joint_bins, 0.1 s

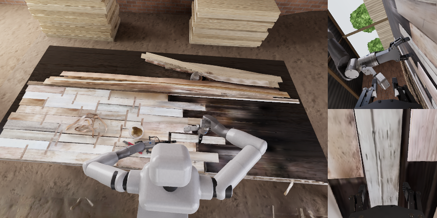R joints 93 47 -120 -95 27 41 51, 399 -233 20, -1 0 -100, 100 -1 -1, 72. L joints -23 51 68 -102 73 -15 30, 316 -35 119, 21 -98 0, 30 6 -95, 30. Camera -95 41 1256, 51 1 -86, 7 -100 2

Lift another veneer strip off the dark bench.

127 128 128 128 128 128 127 255 128 128 128 128 128 128 128 105
